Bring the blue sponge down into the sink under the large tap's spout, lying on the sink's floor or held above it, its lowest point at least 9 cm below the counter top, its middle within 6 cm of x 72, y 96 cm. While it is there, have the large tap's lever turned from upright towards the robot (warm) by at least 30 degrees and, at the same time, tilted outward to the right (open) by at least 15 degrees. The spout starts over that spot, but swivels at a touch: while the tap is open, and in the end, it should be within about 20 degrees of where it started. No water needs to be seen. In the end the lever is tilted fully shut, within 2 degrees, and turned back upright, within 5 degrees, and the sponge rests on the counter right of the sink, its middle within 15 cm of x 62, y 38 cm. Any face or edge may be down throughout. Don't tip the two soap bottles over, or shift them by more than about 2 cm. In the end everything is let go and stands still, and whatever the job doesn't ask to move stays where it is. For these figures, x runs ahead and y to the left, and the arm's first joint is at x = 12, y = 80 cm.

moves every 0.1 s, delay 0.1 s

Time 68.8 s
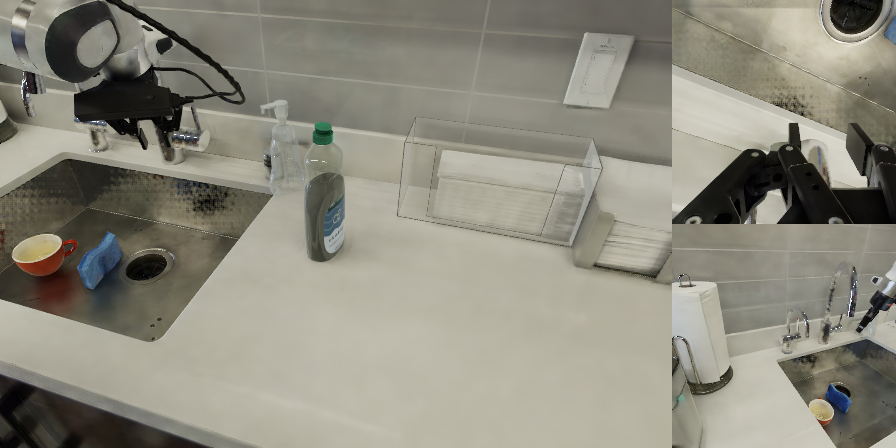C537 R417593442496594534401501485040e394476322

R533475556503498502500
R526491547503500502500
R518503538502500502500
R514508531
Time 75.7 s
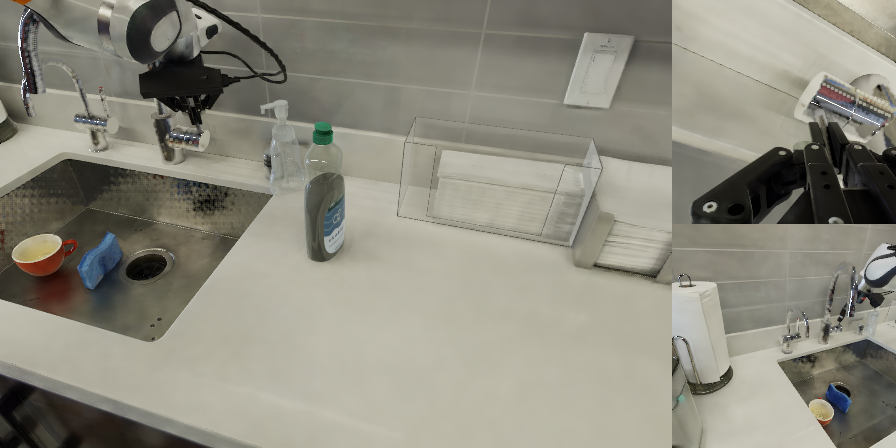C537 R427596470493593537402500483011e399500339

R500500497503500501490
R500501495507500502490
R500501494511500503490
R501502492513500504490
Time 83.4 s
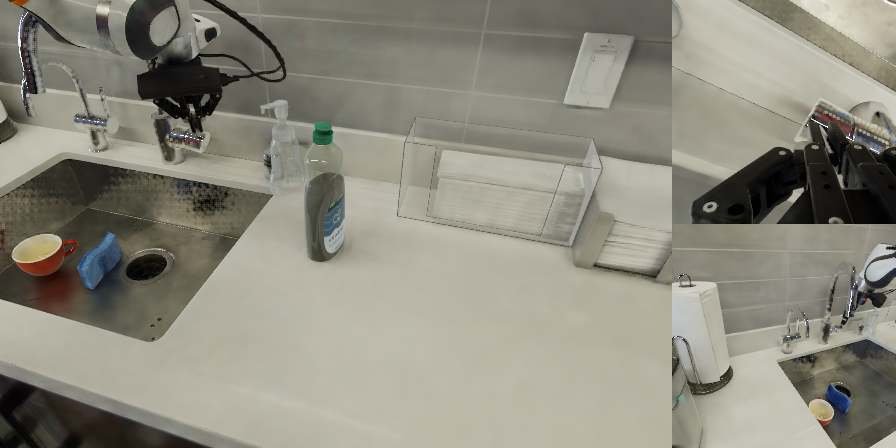C537 R428599466497596528402502482011e398499339

R493489520504500499490
R493489520504500499490
R493489520504500499490
R493489520504500499490
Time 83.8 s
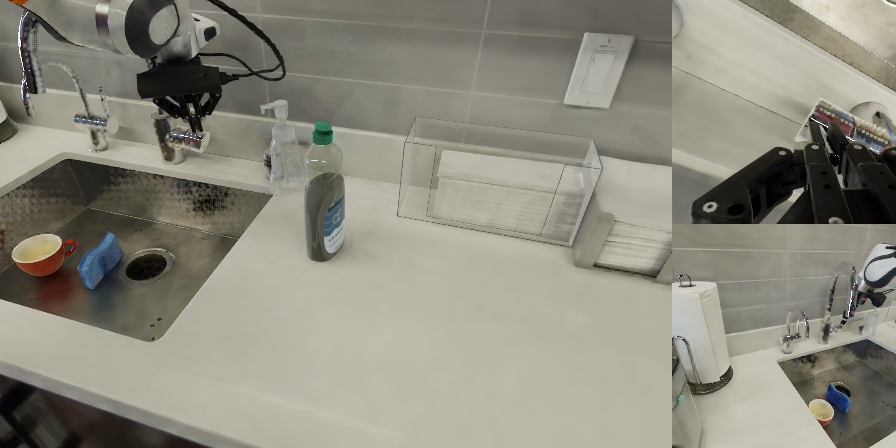C537 R428598466497596528402502482011e397499340

R493490518504500499490
R494491517504501500490
R494492515504501500490
R494492515504501500490
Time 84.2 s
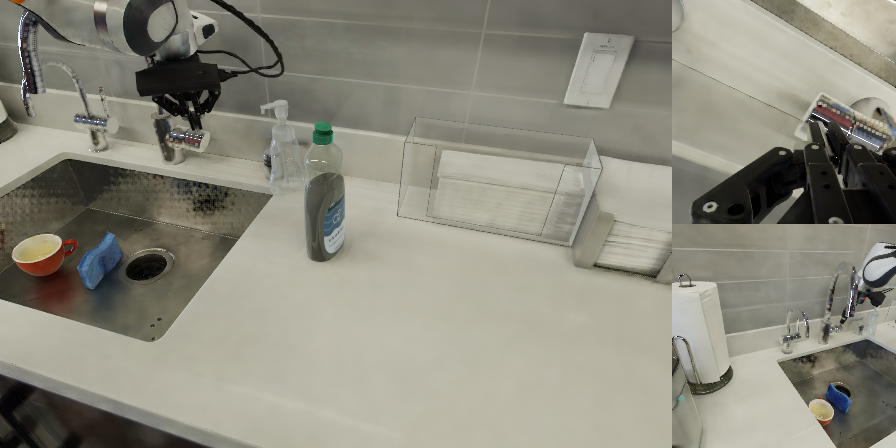C537 R428598467498596528402503482011e397499340

R494492515504501500490
R495493515504500500490
R496494512503500500490
R499497508
R500499505
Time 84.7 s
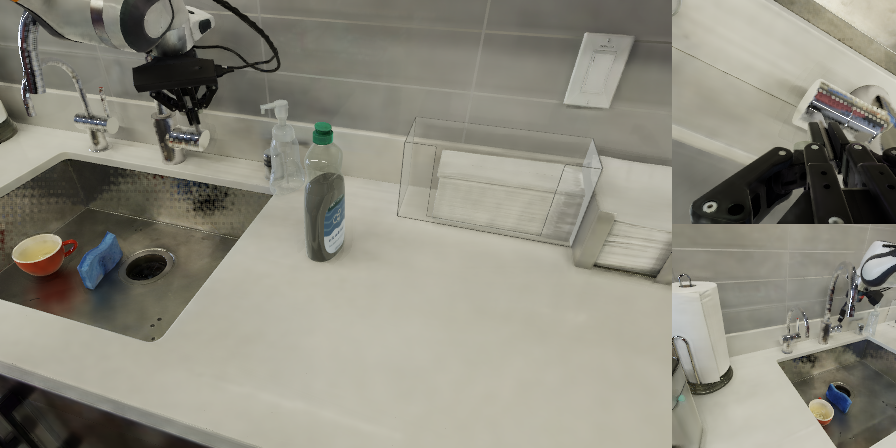C537 R427596469499595530402504482011e396499341

R500499504
R500499504
R500499503
R500499503
R499499503
R499499503
R499499503
R499499503
R499499503
R499499503
R499499503
R500499501501500500525
R500500500500500500525
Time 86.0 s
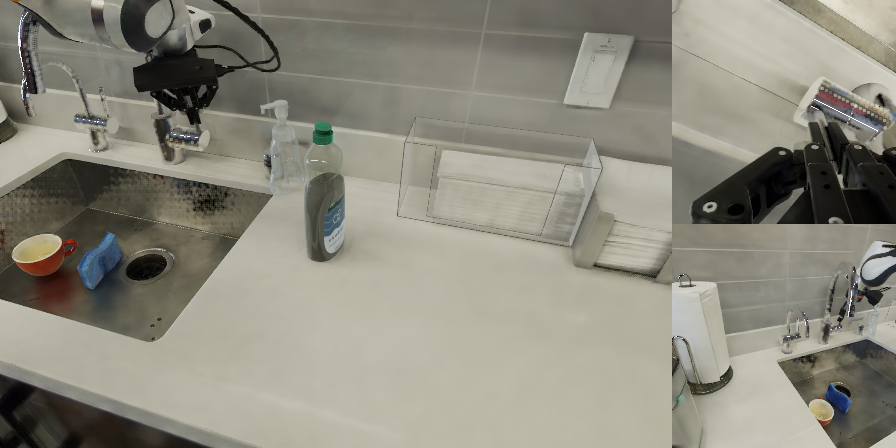C537 R427596470499595530402504482012e396499341

R501487495502500502524
R506477484502500504515
R512467473503501505505
R516459464503500506500
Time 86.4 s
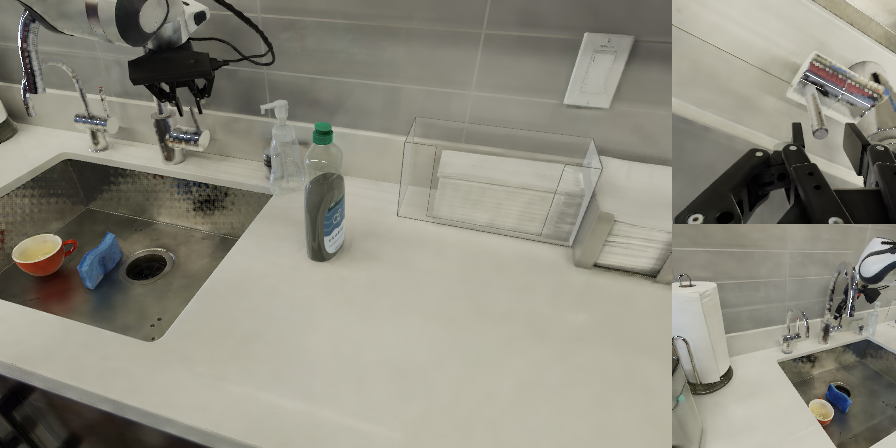C537 R425591474498594535401504483036e395498341

R513470462501498504500
R508485464498497502500
R503499468497497501500
R499507472496497501500
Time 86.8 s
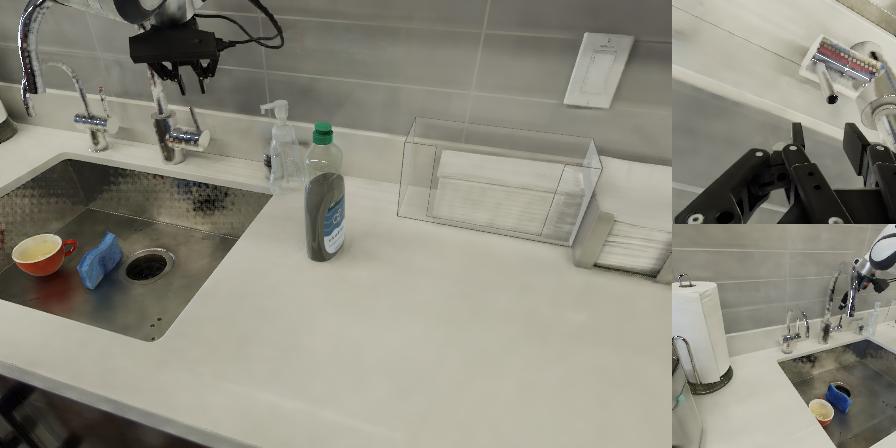C537 R428581471495592540401501485036e397493336

R500508474496497501500
R503506475497497500500
R503506476497497500500
R499507480497498501500
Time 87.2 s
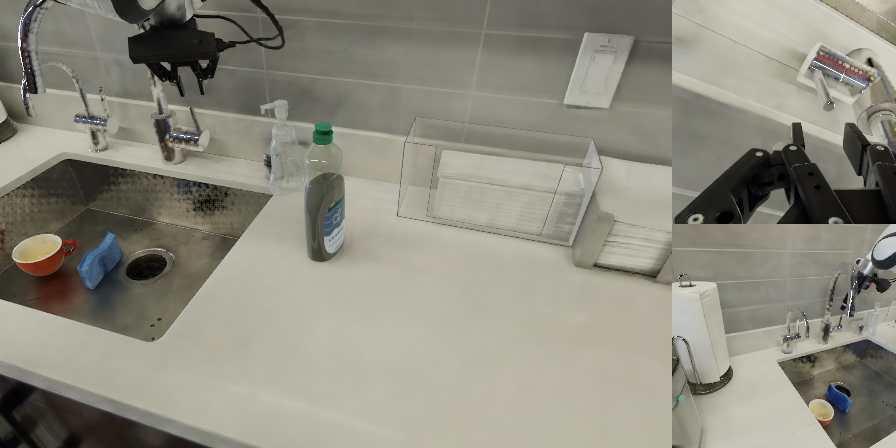C537 R429580469495592539401501484036e398491334

R494509486497498501500
R491510492
R493507498
R496504501
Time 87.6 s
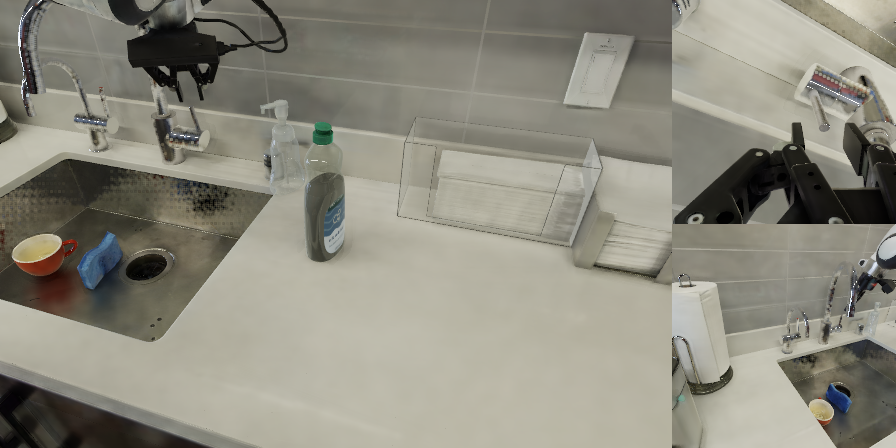C537 R429582464493593537402500482036e398488332

R500501503
R502499503
R502499503
R502499503
R502499503
R502499503
R502499503
R502500503
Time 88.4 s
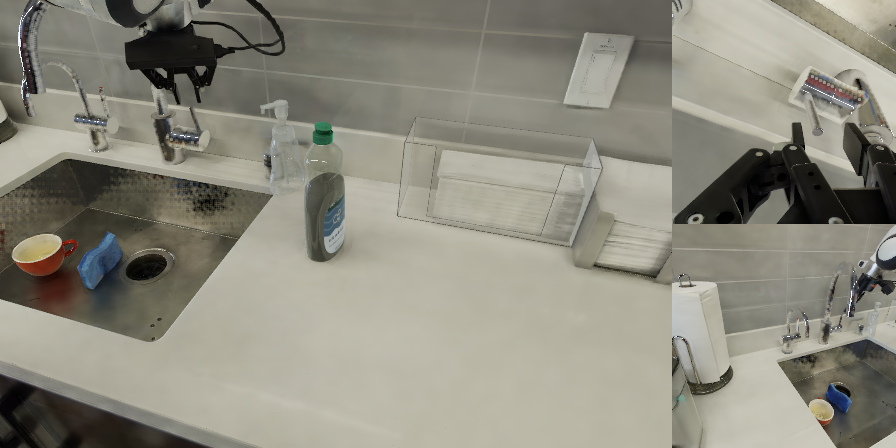C537 R428582464493593536402499482036e398488332

R501501502
R501501502
R501502502
R500502502
R500503501
R501503501
R501502501
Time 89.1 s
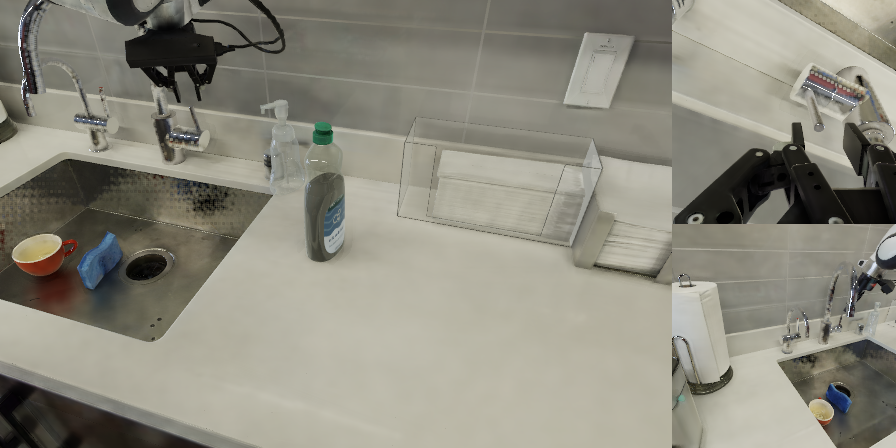C537 R428582464493593537402500482036e398488332

hold
hold
hold
hold
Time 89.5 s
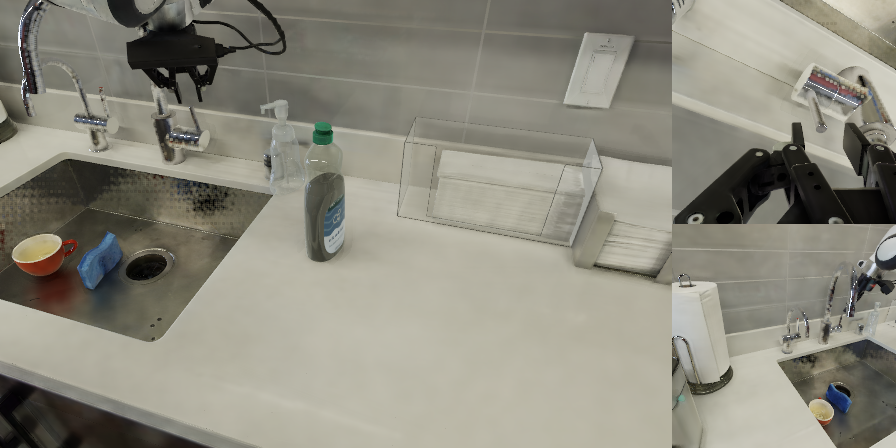C537 R428582465493593537402500482036e398489333

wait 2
R492507488
R483515478499501500500
R481516475
R476519469500503500507
R474519464500504499507
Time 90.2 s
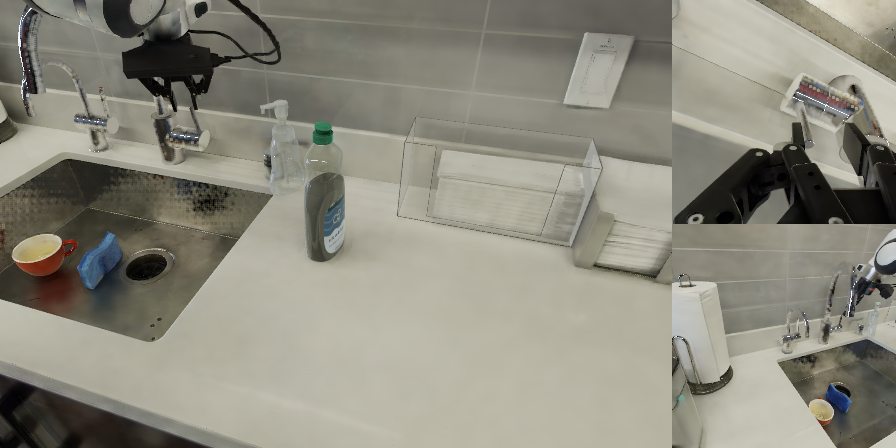C537 R425587463492593536402499481037e398488332

R471520459499505499505
R476514462499504499500
R475515461499505499500
R474516460499505499500
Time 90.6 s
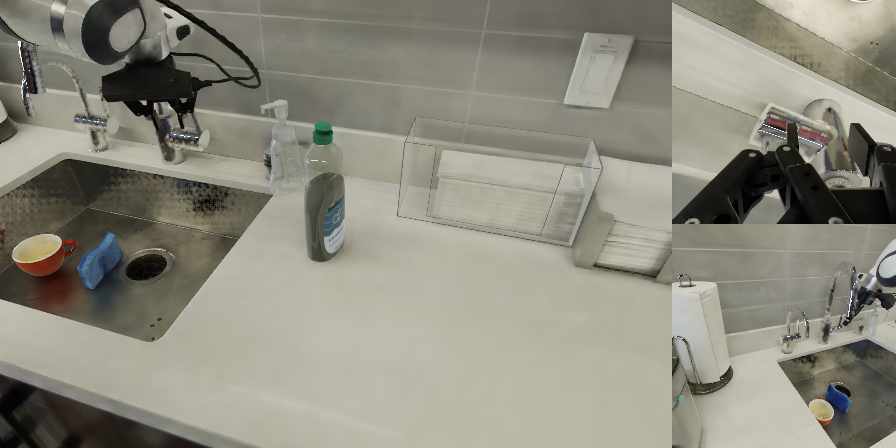C537 R417594457492593535401498483043e396485331

R471520458499506499500
R475515464499505498500
R474516464499506498507
R473516464498506498507
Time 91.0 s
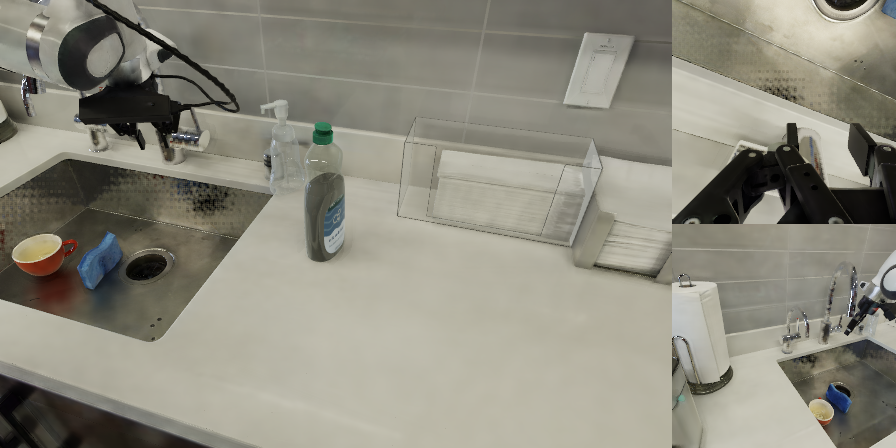C537 R410601449493594535401498487044e394482330

R470519462498506498505
R475515466499505498500
R474516466499506498500
R473517465499506498500
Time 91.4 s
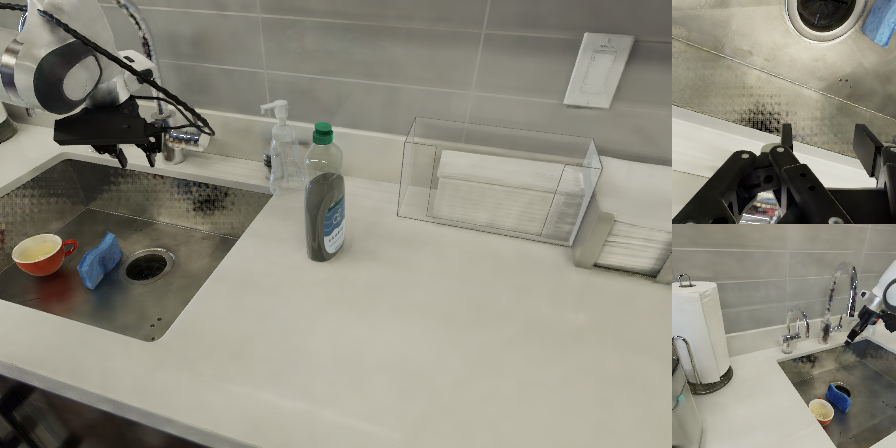C537 R402608443494594533400497491050e390480331

R470520463498507498500
R474515467499506498500
R472515469498506498505
R471516469498507498505
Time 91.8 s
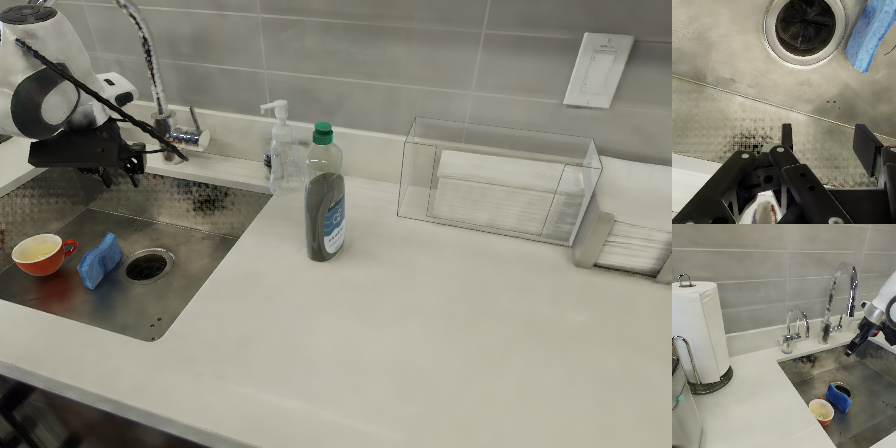C537 R395615437497595531400497497050e385480333

R467519468498508498505
R472514472499506499500
R470517475499507499500
R472519477499508499500
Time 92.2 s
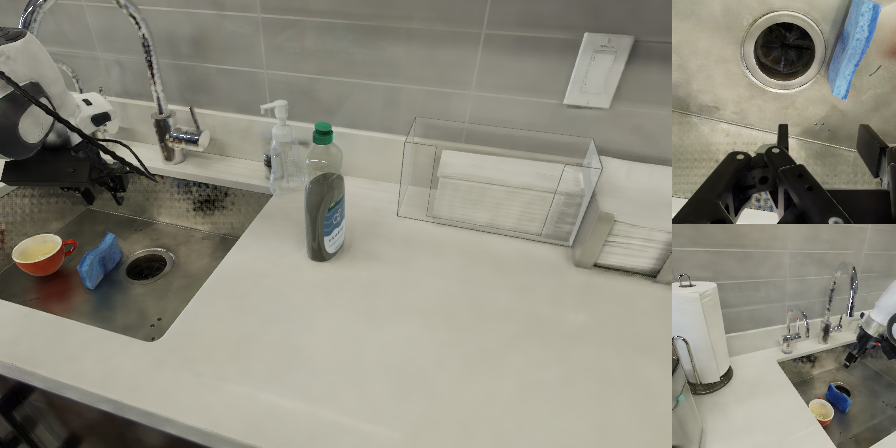C537 R386622431500596528400499503055e378480337

R472523478498508499500
R472523481499507500500
R476523485499507501500
R483521489499506501500
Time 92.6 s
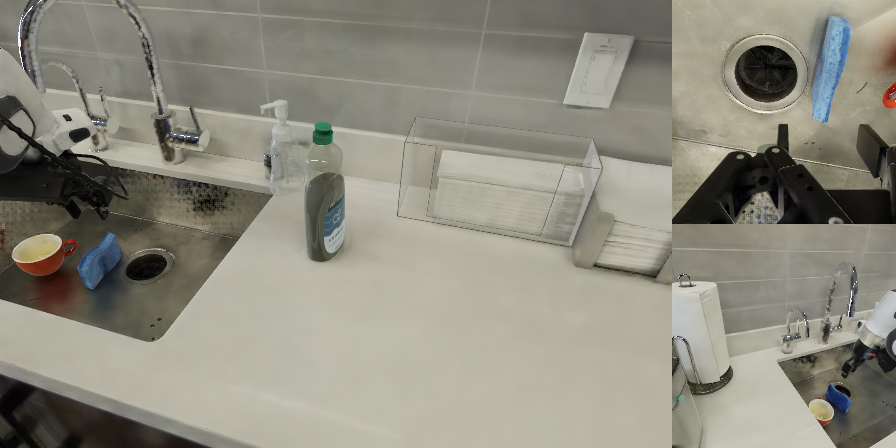C537 R379628428503597525400500509055e370481340

R488519491499506501500
R490516493500506501500
R491513496501505501500
R491512497501505501500
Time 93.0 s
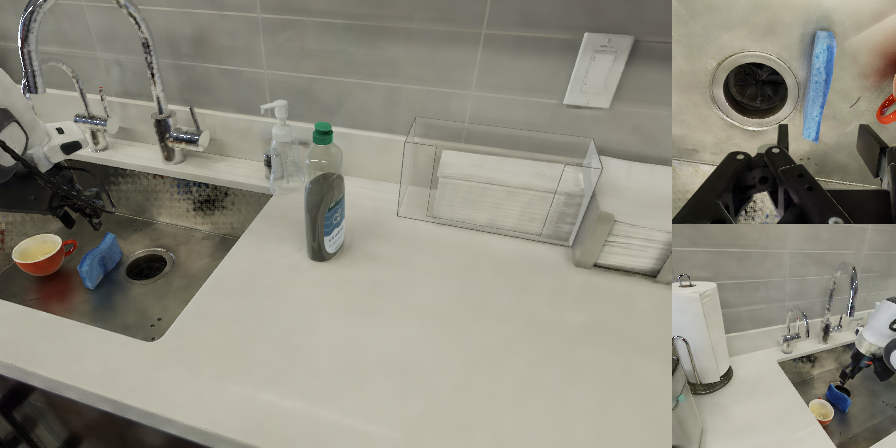C537 R375633426504597523401501513055e366484343

R492511497500504501500
R492511498500504501500
R493512497500504501500
R494510497500504502500
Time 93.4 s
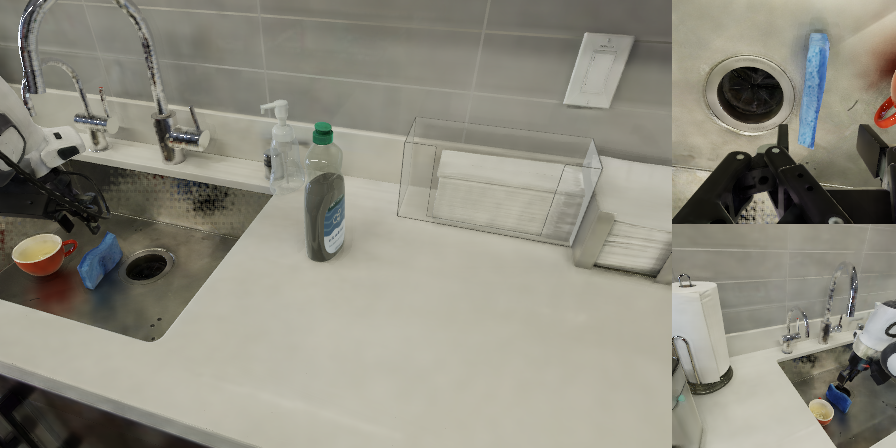C537 R374635427505597523401501515055e364485345

R495508496501503502500
R497505496501503502500
R497503495501503501500
R497503495
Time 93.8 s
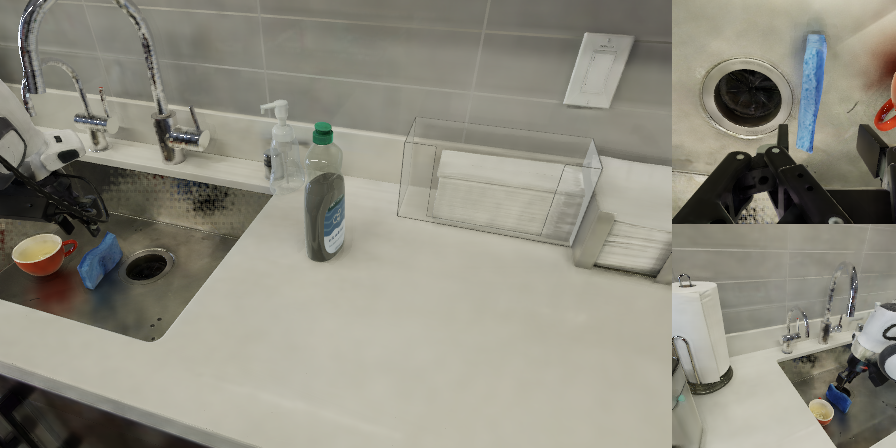C537 R373637427505597523401501516055e363486346

R497503495
R496503495
R497502495
R498501495
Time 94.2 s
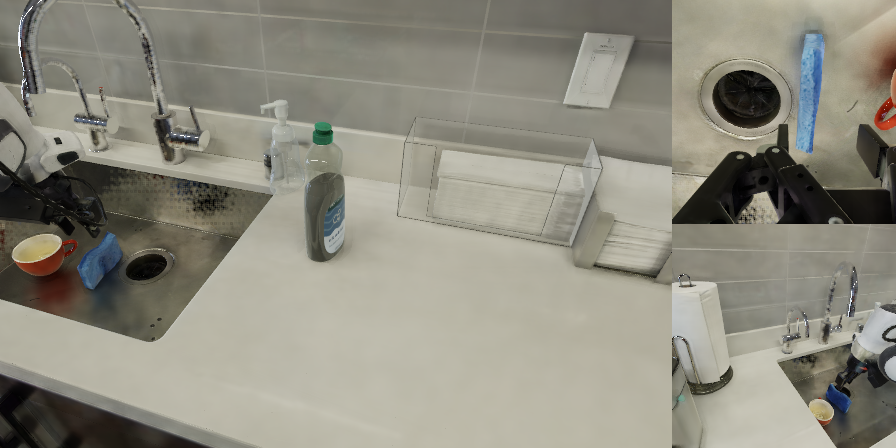C537 R373638427505597523402501518055e363487346

R499499495
R500498497
R500498498
R500497499
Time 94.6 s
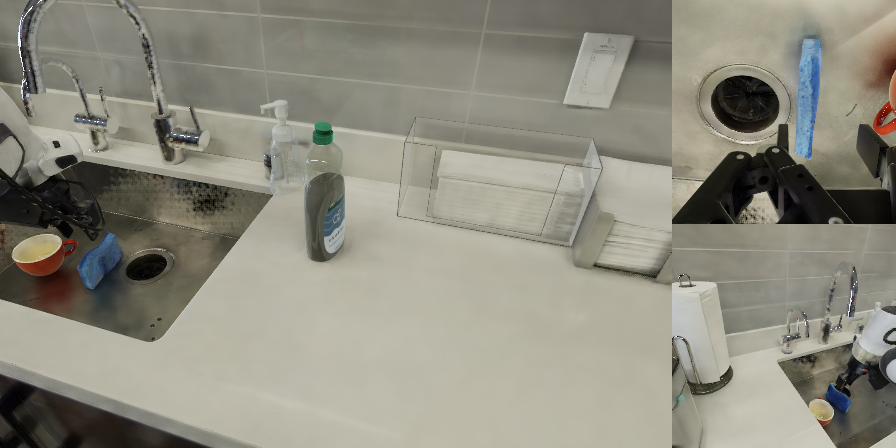C537 R372638426505597523402500519055e363487346

R500497499
R500497499
R500497499
R500497499
R500498499
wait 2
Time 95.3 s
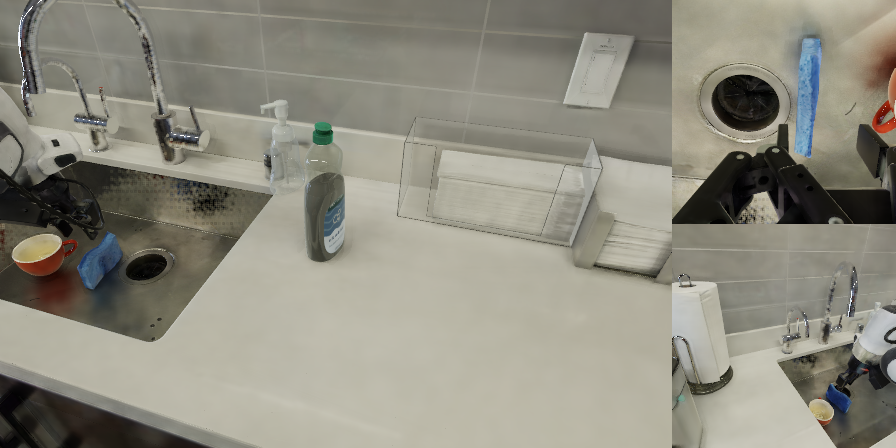C537 R372637426505597524402500519055e363487346

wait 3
R502513503
R504526506
R505536509
R504541513
R504541517
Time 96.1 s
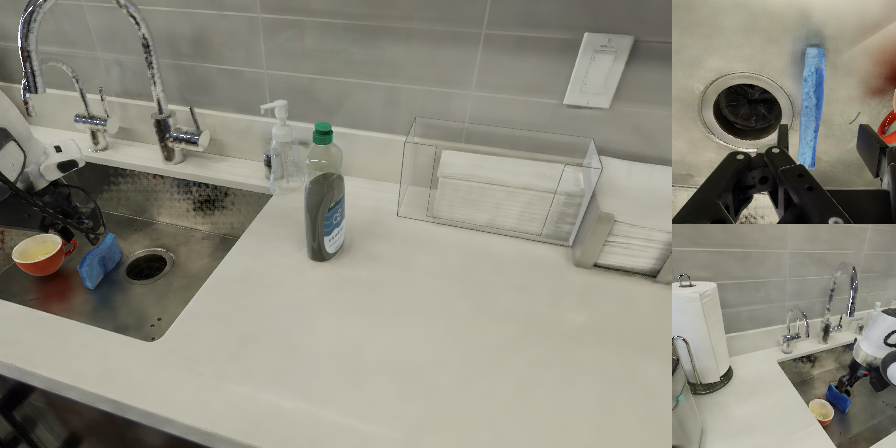C537 R373641425505597522402501519055e363489347

R503537518
R503528517
R502524516
R502520515
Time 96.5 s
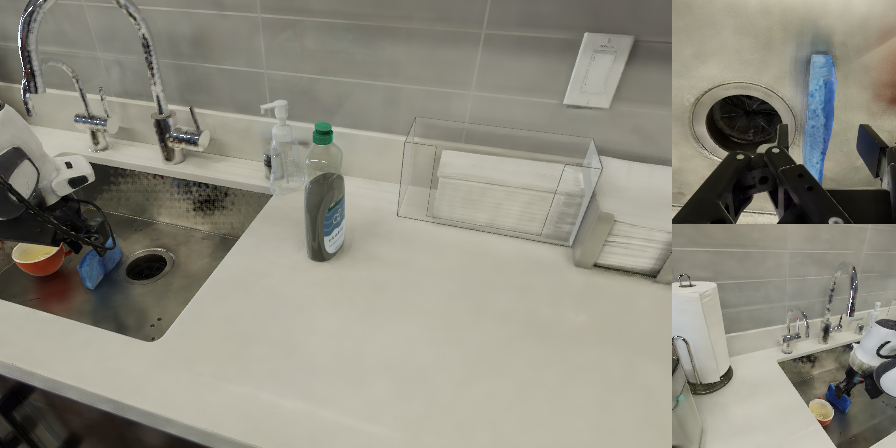C537 R373649426505597522402501519055e364496351

R502519514
R502519513
R502519513
R501519512
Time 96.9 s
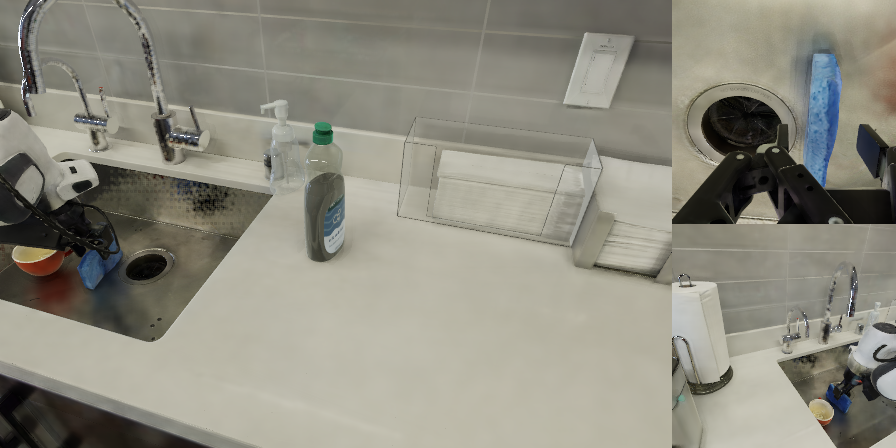C537 R374652427505597522402501519055e364498353

R501518512
R501515511
R501513511
R501510510
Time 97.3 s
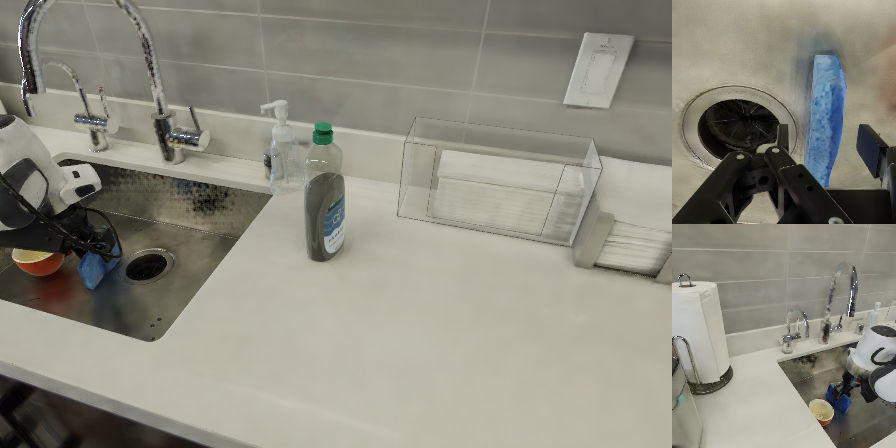C537 R374655428505597522402501519055e364501354

R501509510
R501509509
R501509509
R501509507
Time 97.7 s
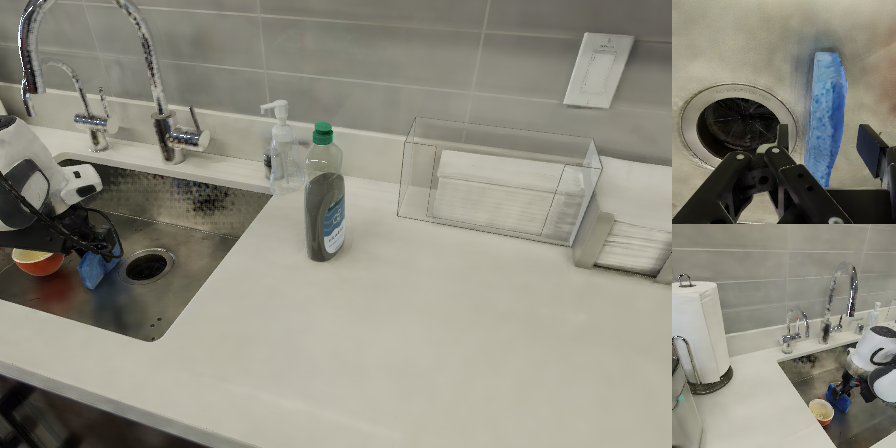C537 R374655428505597522402501519055e364502354

R501507505
R500504503
R500501502
hold
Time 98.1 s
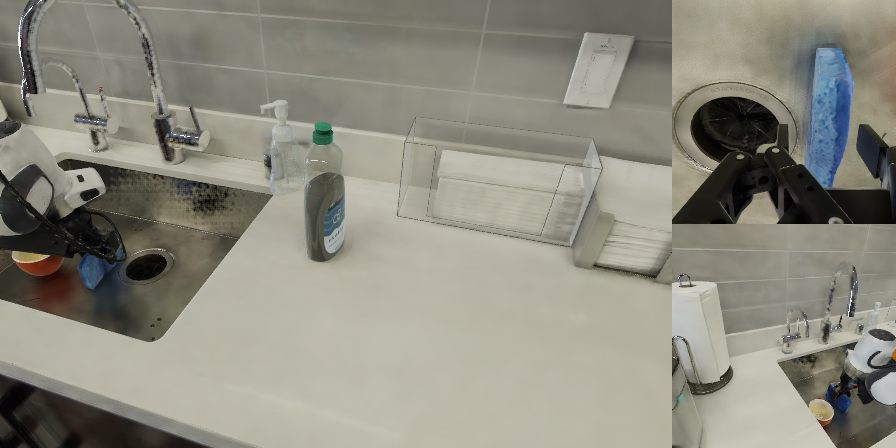C537 R374658430505597523402500519055e364504355

R500497500
R500498499
R500498498
R500498498
R500498498
R500498498
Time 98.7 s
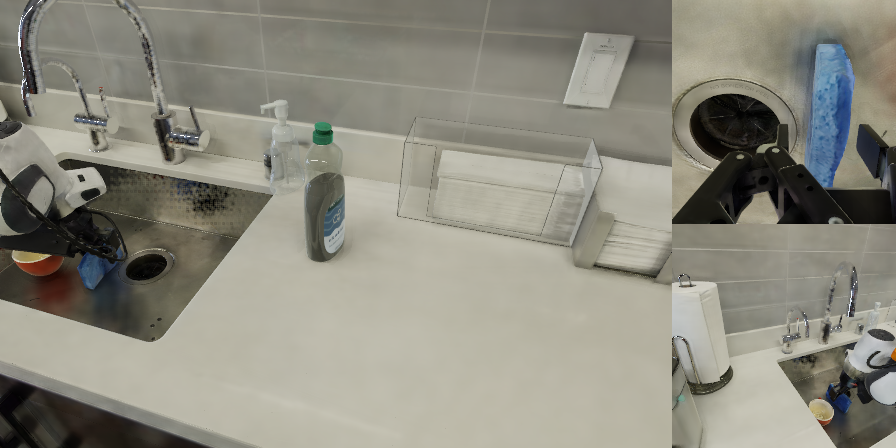C537 R374658431505597524402500519055e364505355

R500498498
R500498498
R500498498499499501460
R500498498499499501460
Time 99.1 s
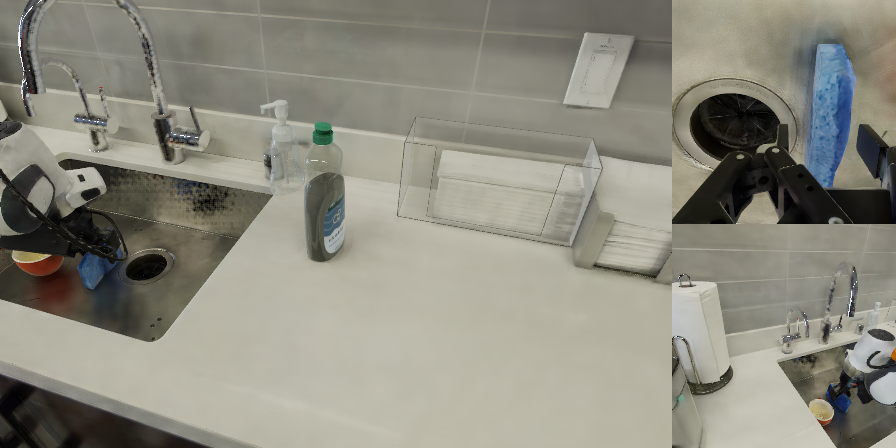C537 R374658431505597524402500519054e364505355

R500498498499500501460
R499498498499500501460
R498499497499500501469
R498500497499500501479
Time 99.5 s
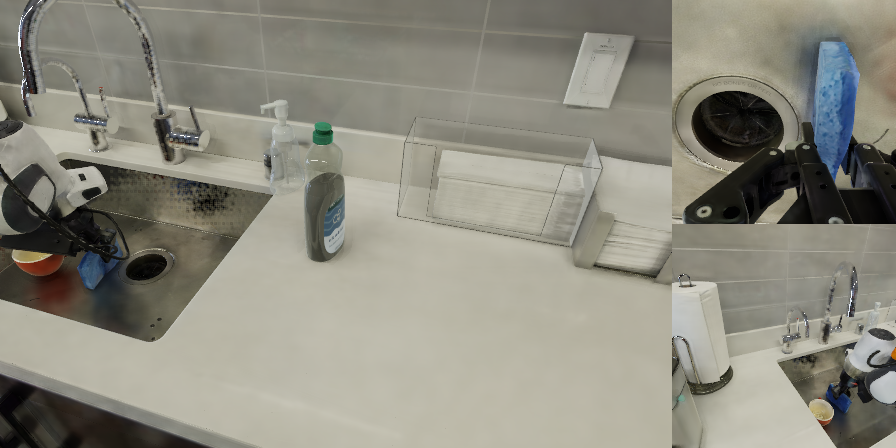C537 R374657431505597524402500518016e365504355

R499500496499500500489
R500500497
R500500498
hold
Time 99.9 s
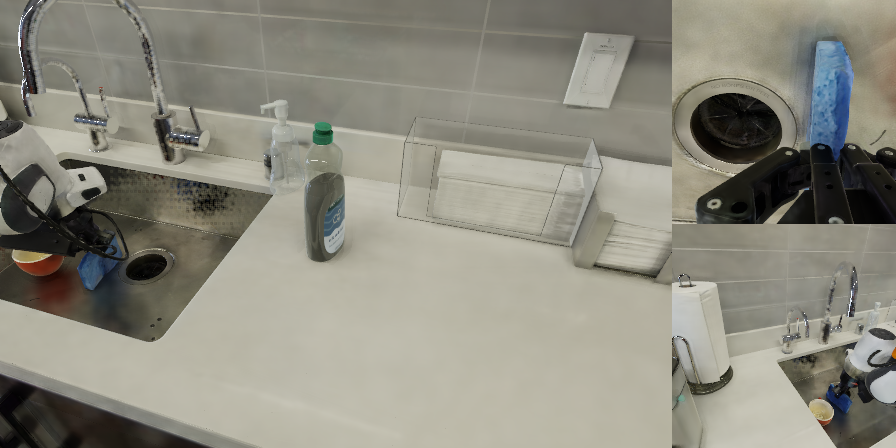C537 R374657430504597524402500518004e365504355

hold
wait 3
R500489499
R499479498
R499465497
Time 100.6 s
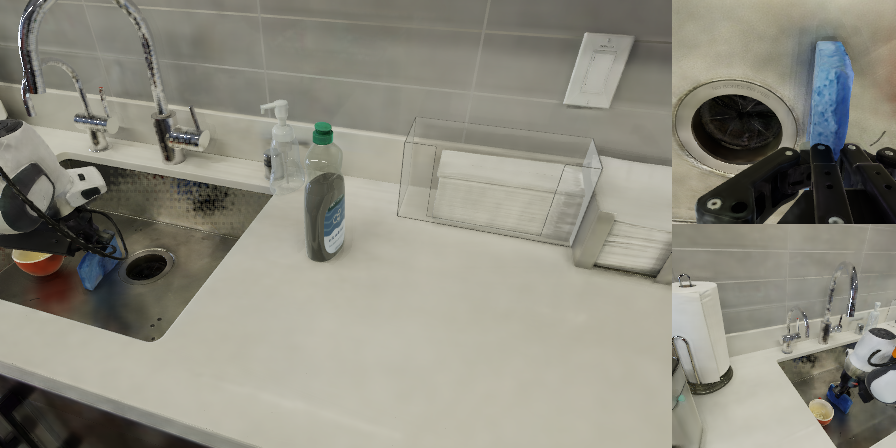C537 R374656430504597523402500518004e365503354

R499456496
R499464495
R498476495
R498490495
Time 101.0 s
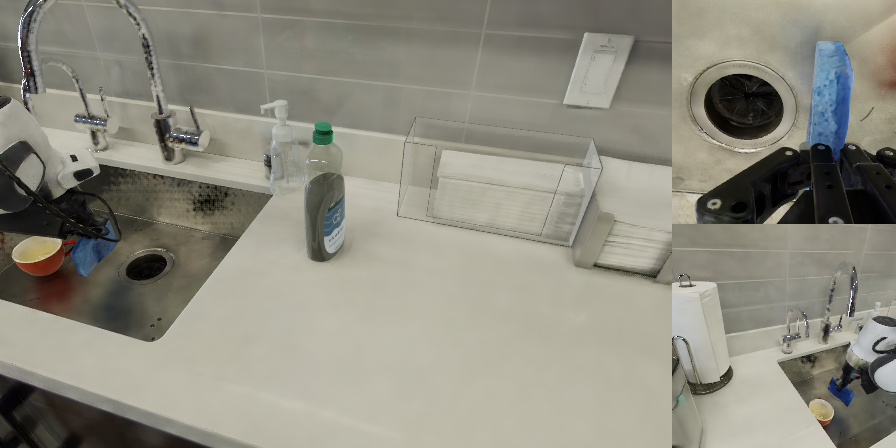C537 R374646430505597524402500519004e365495351

R498498496
R498502498
R498502500
R499501501
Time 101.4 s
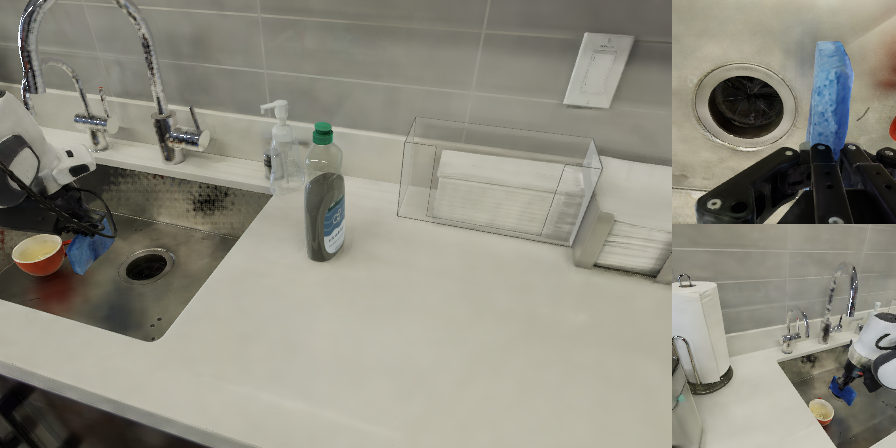C537 R374644429505597523402500519004e365493350

R499500502
R500500502
R500500502
R500500502
R500500502
R500500502
R500500502
R500500502
R513492495
R525483487
R536477480
R542473474
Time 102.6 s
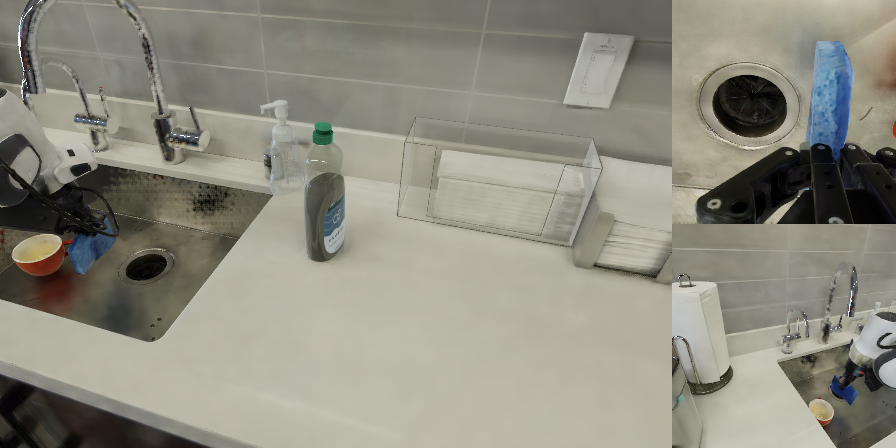C537 R377643428505597523402501518004e366492349

R542471471
R528477476
R525477476
R525477476
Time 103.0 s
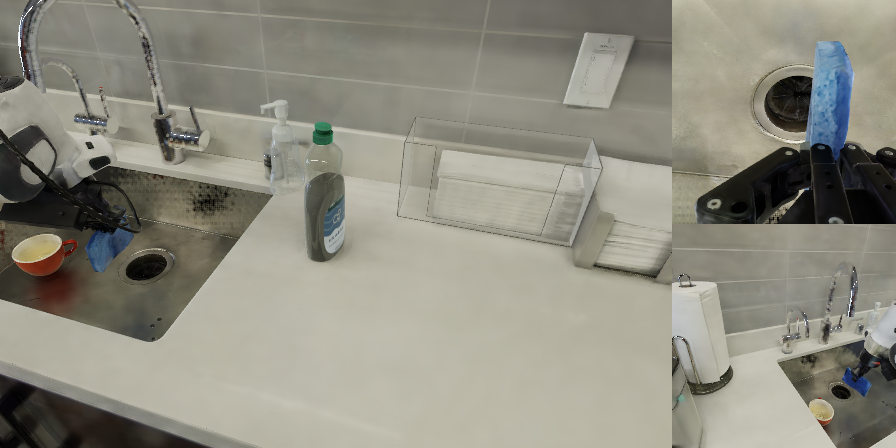C537 R389637422506597523402501519004e374486343

R529475474
R525478478
R533471474
R539464470
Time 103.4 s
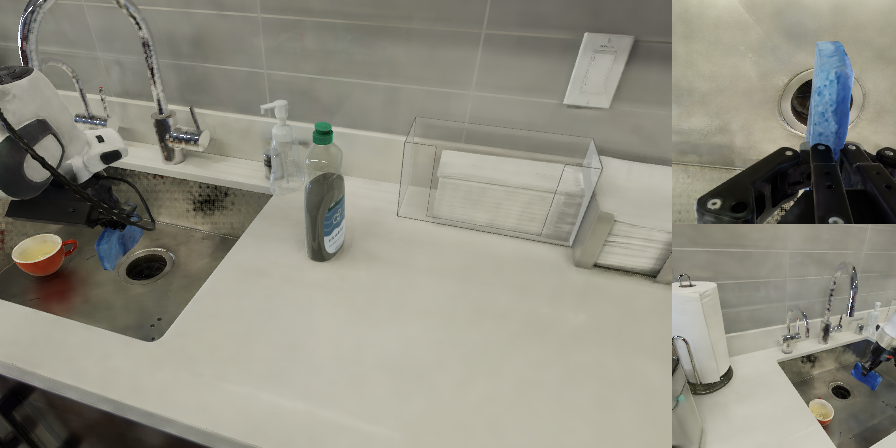C537 R398631417505597524402501519004e379481337

R547455467
R553448465
R549452465
R542460466
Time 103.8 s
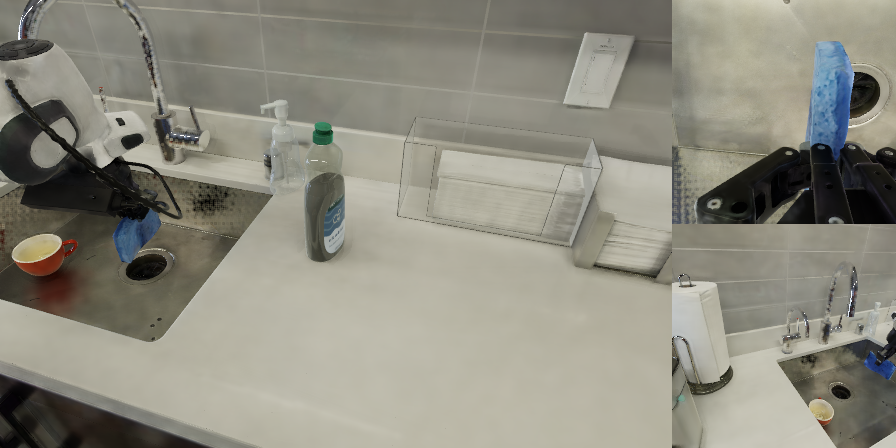C537 R413620411505597525402500519004e386474326

R535469468
R520480476
R521486477
R524489475
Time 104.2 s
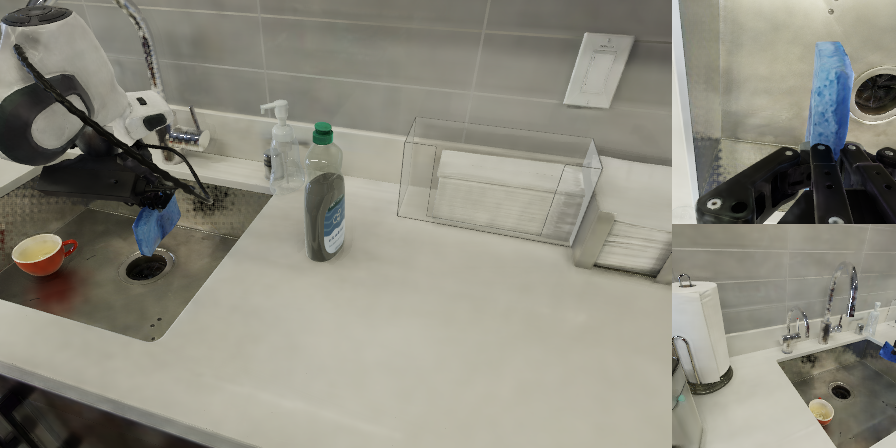C537 R425611404506597525402502518004e389469315

R531489472
R526491476
R528492475
R529493475
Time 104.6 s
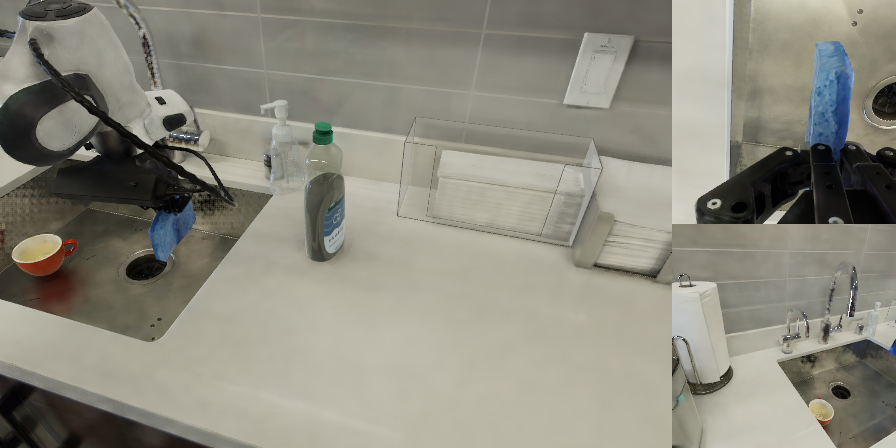C537 R434608397506597524402502518004e391467310

R533493473
R526494478
R528494478499501502496
R530494479
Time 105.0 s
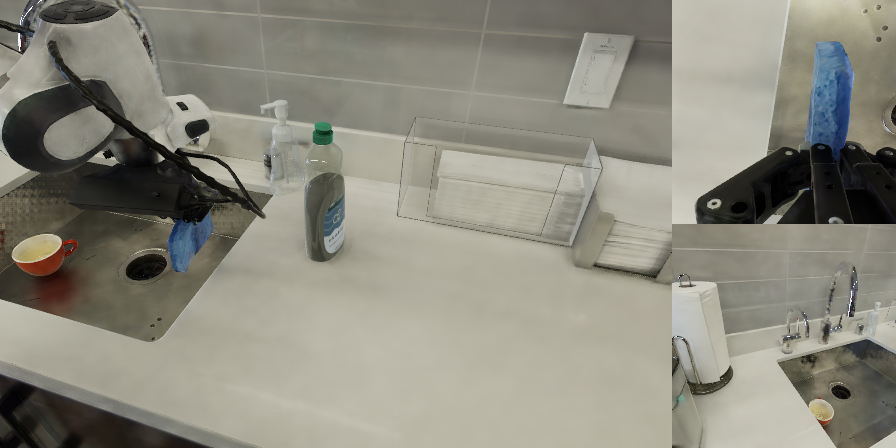C537 R444608390506597524402502518004e394467306

R535494478500501503496
R529495483
R531496482
R532498482
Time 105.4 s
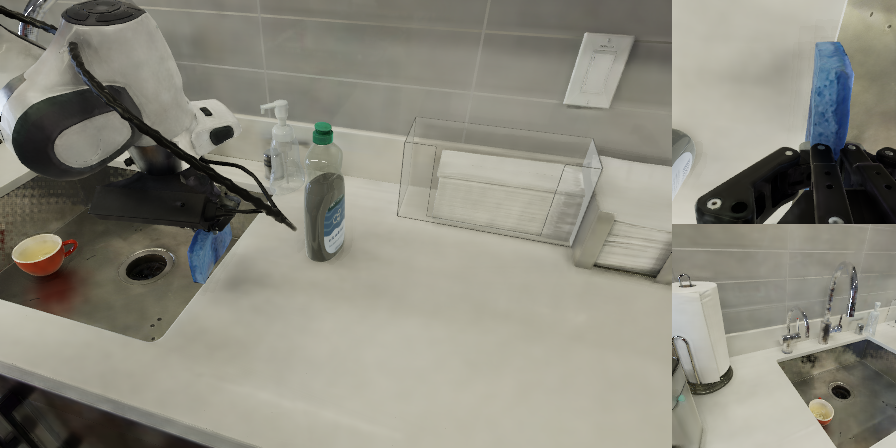C537 R453606383507597523402502519004e396467302

R536500480500501503496
R529501486501501503496
R528505488501500503496
R525508490501500503496
